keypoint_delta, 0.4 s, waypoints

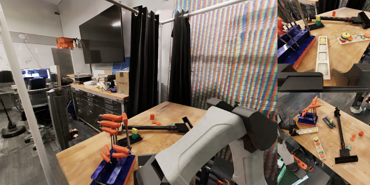R 34 448 296, -7 58 81, 100 0 9, 69. Camera 470, -1 24 97, 100 2 0

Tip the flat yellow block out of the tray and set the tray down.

R499510506503496502494496503
